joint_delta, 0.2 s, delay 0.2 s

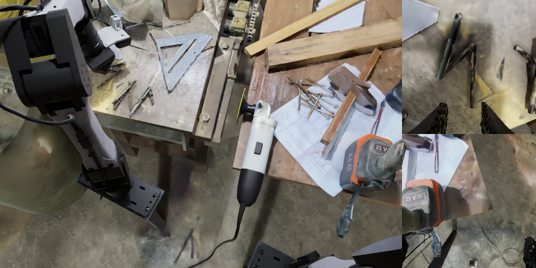R joints -41 90 110 -90 -17 -37, 273 -394 302, 44 2 -90, -1 -100 -2, 94. L joints 39 102 69 -54 0 60, 250 433 50, 3 2 -100, -36 -93 -3, 30. Camera -70 -31 801, 33 17 -93, 46 -89 0

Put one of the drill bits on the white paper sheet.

L508522498501494522499
